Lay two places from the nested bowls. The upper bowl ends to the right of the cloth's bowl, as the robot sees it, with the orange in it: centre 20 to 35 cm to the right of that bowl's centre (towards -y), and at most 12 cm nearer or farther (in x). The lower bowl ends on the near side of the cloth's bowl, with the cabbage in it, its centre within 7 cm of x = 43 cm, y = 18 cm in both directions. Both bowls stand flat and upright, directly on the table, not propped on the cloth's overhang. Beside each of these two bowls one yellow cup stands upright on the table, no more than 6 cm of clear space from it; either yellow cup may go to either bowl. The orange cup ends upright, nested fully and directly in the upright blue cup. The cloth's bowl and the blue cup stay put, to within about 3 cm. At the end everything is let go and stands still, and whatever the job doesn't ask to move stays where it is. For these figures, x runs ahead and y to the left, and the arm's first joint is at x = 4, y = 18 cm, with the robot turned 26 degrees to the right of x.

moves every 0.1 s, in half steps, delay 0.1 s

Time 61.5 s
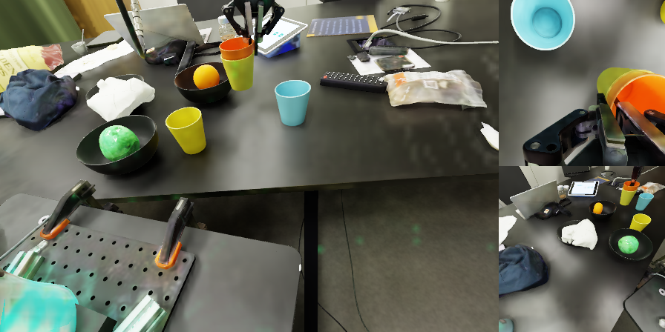C544 R493563399484599497402484485006e456433312

R512578516
R511556518
R511534518
R511522520
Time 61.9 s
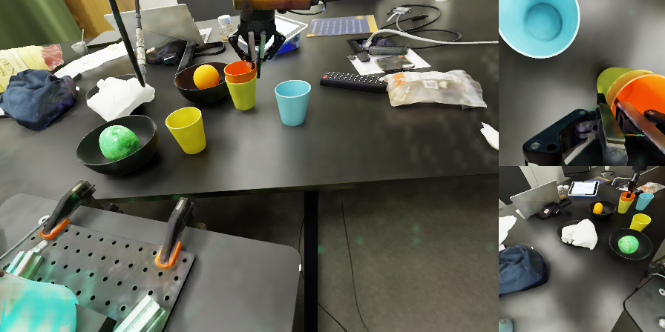C544 R493572398484599497402483486006e459437316

R511516518
R512514514
R510512512502498498515
R510510508502498498515
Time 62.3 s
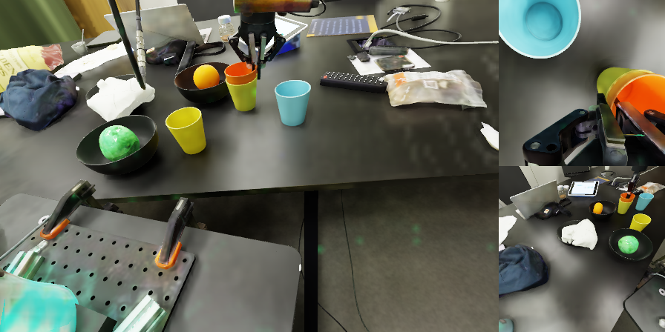C544 R493572398484599497402484486006e459438316

R510510508502498498515
R510510508502498498506
R510510508
R510510508
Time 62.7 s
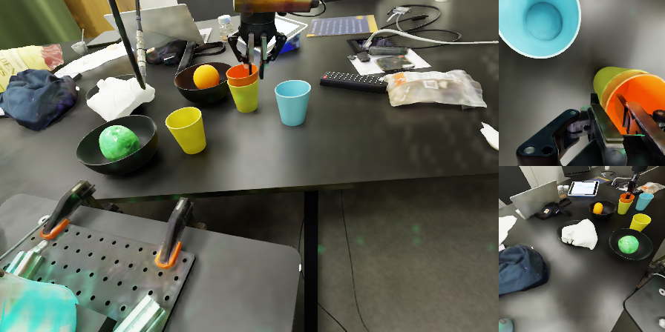C544 R493572398484599497402484486021e459438316

R508510508
R508510506
R506510506
R506508504
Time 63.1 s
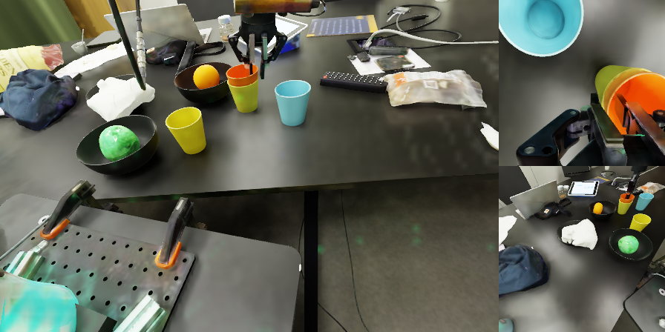C544 R494573399485599498402484485021e459438316

R504506504
R502502504
hold
hold
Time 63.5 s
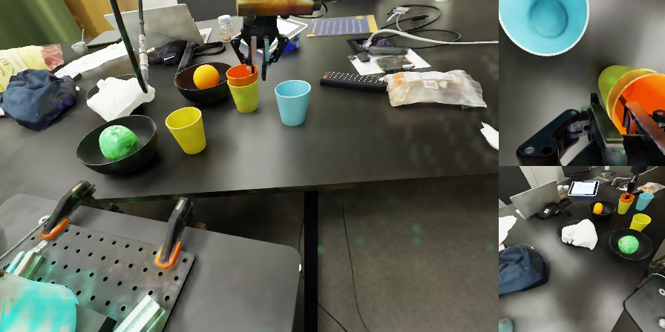C544 R494574399485599498402485485021e459439317

hold
hold
hold
hold
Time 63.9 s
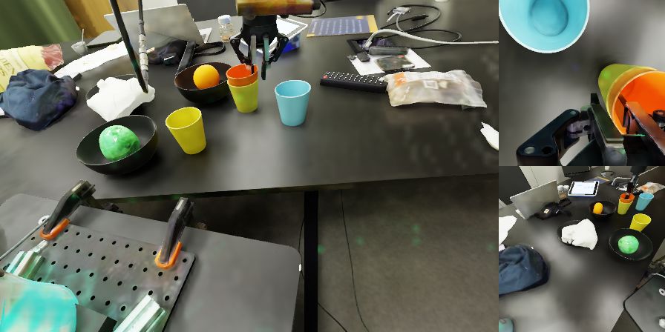C544 R494574400485599498402485484021e459439317

R500490496
R500480496
R502472494
R500466492
R498468490
R494474488
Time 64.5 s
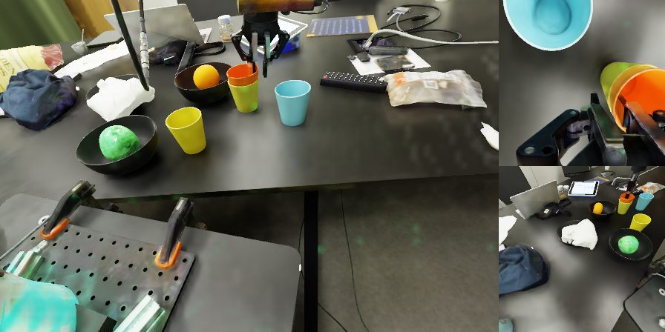C544 R496572401486599499402486484021e459438317

R492480486
R492484484
R492486484
R494488486
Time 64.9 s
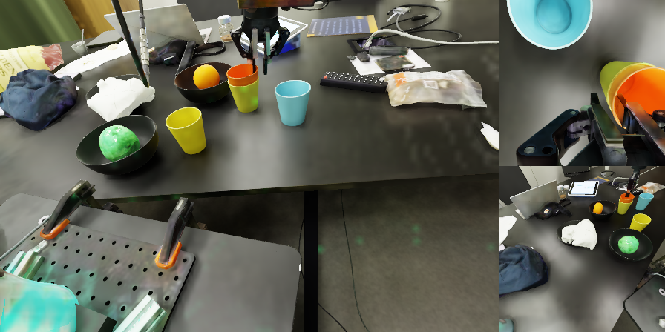C544 R495571400486599498402485484021e459438316

R494492490498500502479
R496496492500502502479
R496500494500502500482
R496502496500502500492
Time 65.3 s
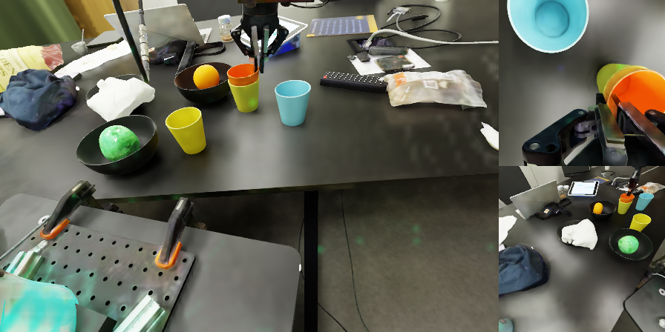C544 R495569399485599497402485485006e458437315

R496502498
hold
R498490500
R498476500
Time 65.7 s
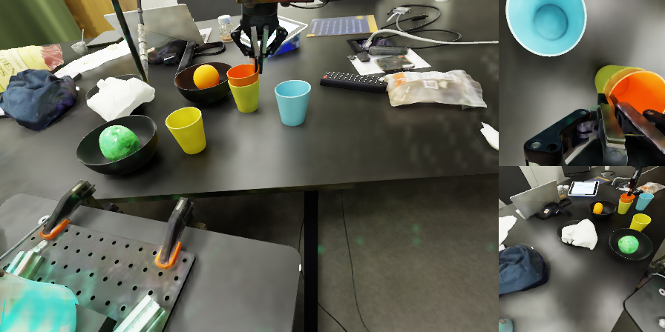C544 R495569398485599497402485485004e458436315

R496460498
R496448498
R496420498
R496398498
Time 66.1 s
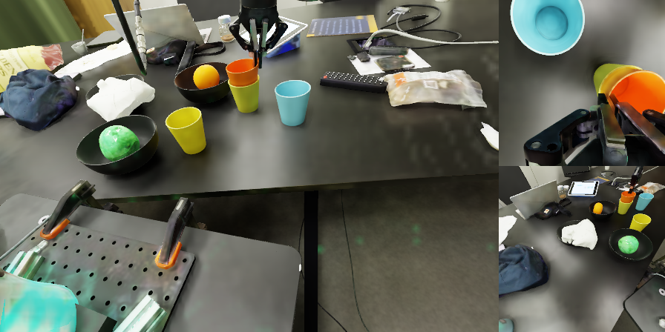C544 R495563398485599497402485484003e456433312

R496398498
R496406500
R494440500
R494470502
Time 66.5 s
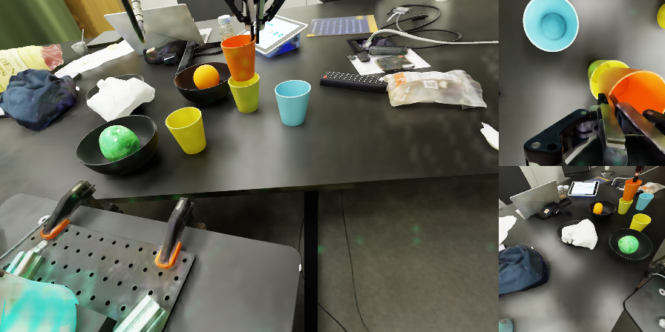C544 R495549398486599498402486484003e454428308

R496494502
R496502504
R496504504
R498502506
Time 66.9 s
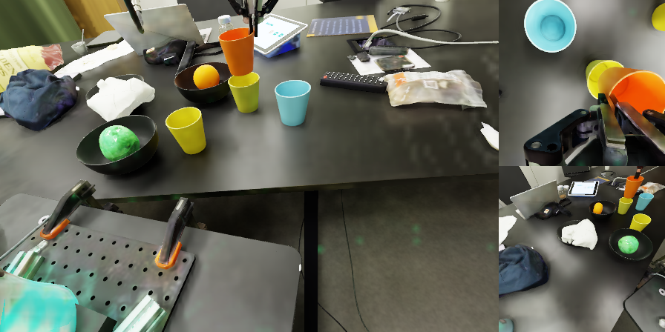C544 R495548397486599497402485484003e453427307

R498500508
R500500506
R500500506
R502500506
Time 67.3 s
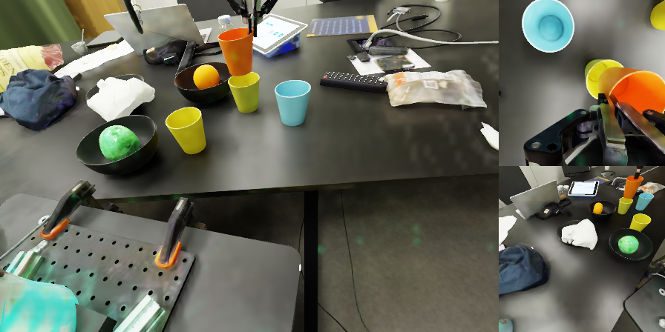C544 R494548397485599498402485485003e453427307

R502500506
R502500506
R502502506
R502502506
R502502504
hold
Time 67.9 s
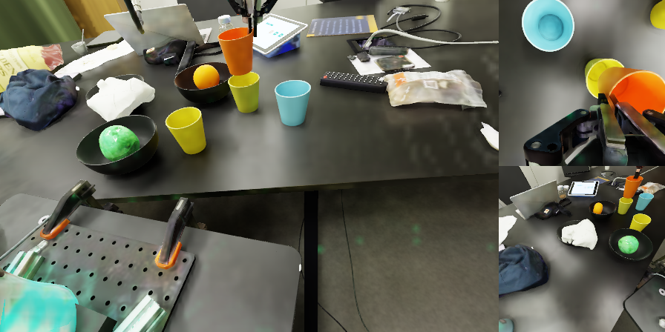C544 R494548398485599498402485485003e453427307

hold
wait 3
R518498487
R537498475
R575496450
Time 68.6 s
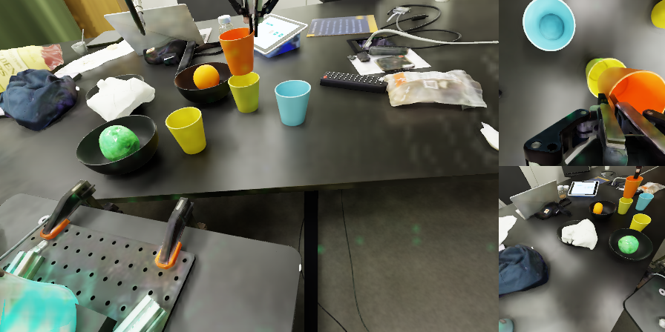C544 R495548398485599498402485486003e454428307

R606494431
R624492419
R626492418502494500496
R602496433502494500496
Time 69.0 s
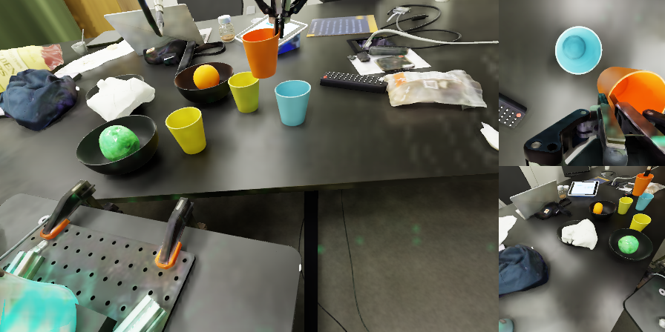C544 R510548388485599498402485488003e458428304

R575502450500494500496
R543528473500492500496
R520550489500492500496
R508568498500494500496
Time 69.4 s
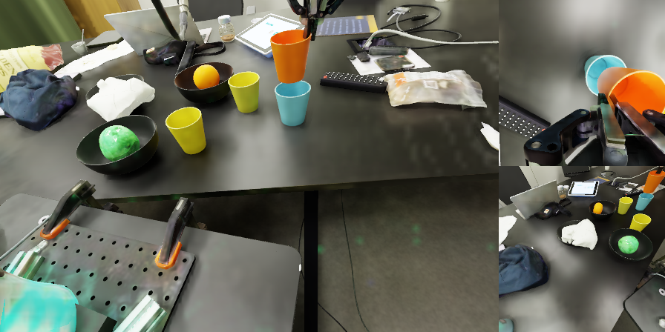C544 R522549379484599497402484488003e462429303

R508578504502494498496
R512580508504494496496
R512578508504494496496
R512564508506494496496
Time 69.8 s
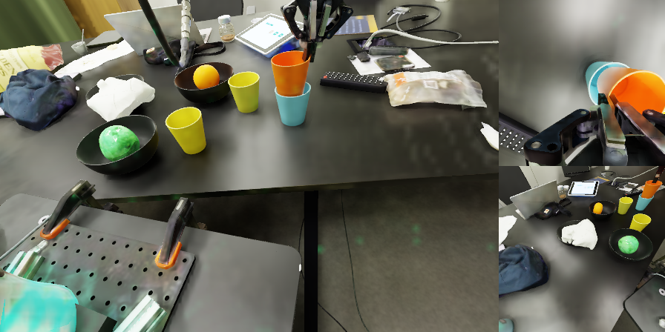C544 R522559379483598496402482488003e465432305

R510552510506494494496
R512542510506496494496
R510536508506496494496
R508526508504494496496
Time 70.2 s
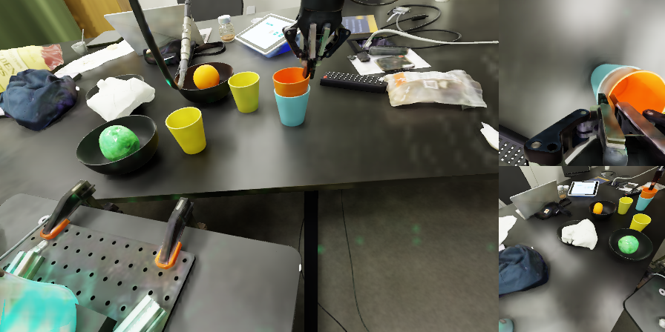C544 R522568379483598496402482488003e467436308

R508516508504494496496
R510508508504494496496
R510504508506494494496
R508502508506494494526
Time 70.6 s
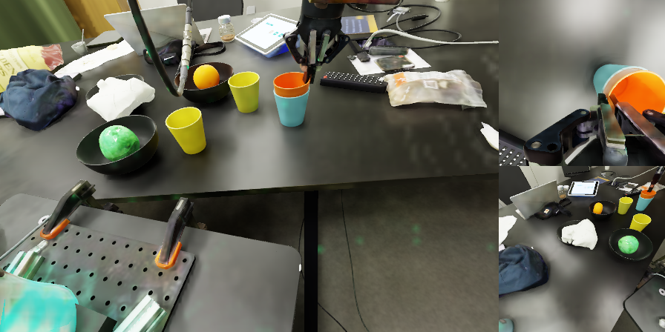C544 R522569379483598496402482488003e468437308

R508500506504494494526
R504500504504496496525
R502500500502498498515
R500500498502498498506
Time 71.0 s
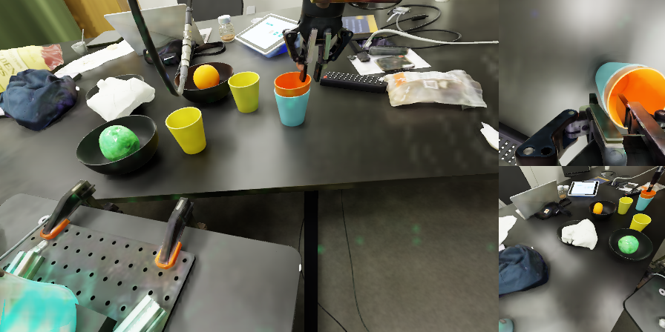C544 R523569380484599497402484486027e468437308

R502502498
hold
R504480498
R506460498
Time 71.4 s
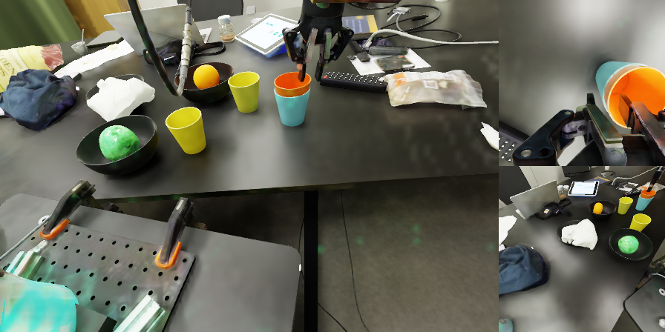C544 R523569380484599498402484485030e467436308

R512414498
R516372496
R516344492498500500540
R516334488496500502540
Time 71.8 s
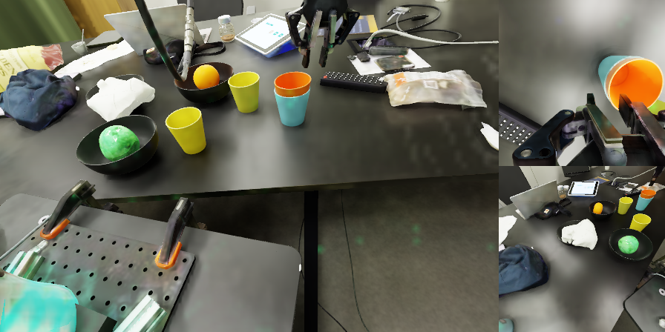C544 R526559382486599499402486485031e466434306

R510364486496500502540
R506396484496500502540
R502444484494500504534
R499476482494500504524
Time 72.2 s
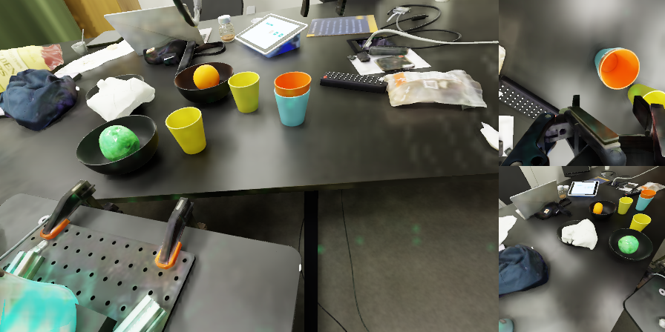C544 R528539383486599500402486484065e462428302

R498492484494500504515
R498496484494500502506
R498496484494500502500
R498496484494500502500
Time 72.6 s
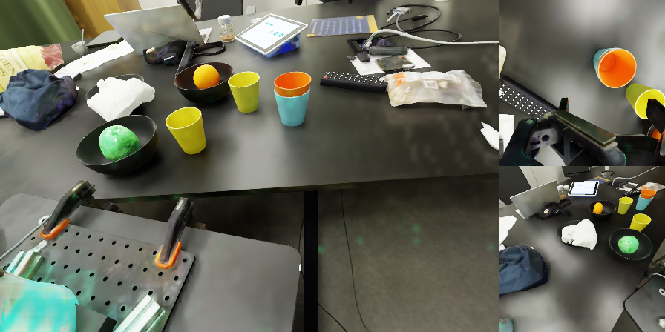C544 R528537382485599500402486484085e461427301

R500496486
R504496490
R504496494
R504496496
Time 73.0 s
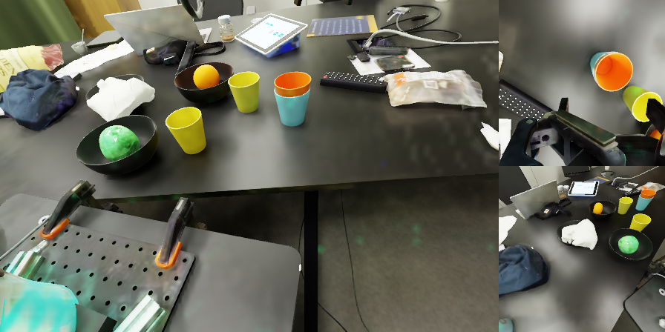C544 R527537381484599498402484485085e462427301

hold
hold
hold
hold
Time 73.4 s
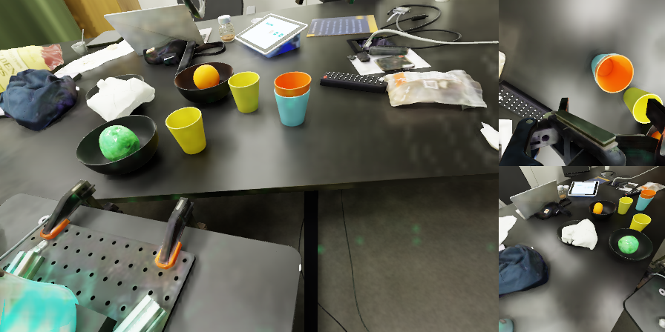C544 R528537380485599497402485484085e462427301

hold
hold
hold
hold
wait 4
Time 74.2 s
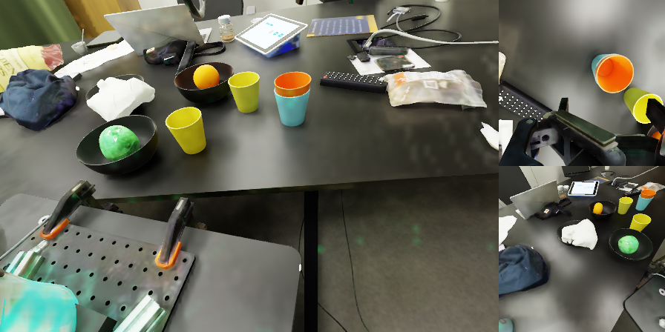C544 R528537380485599497402485485085e462427301

hold
hold
hold
hold
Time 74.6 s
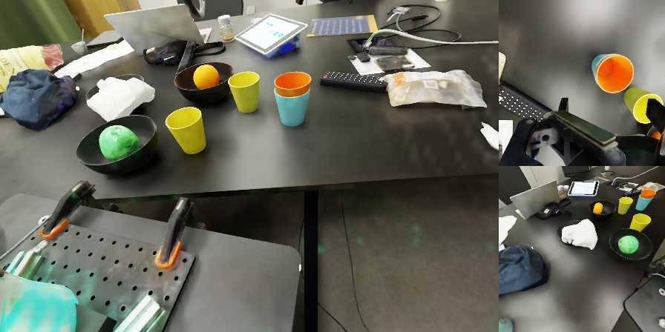C544 R528537380485599497402485485085e462427301

done
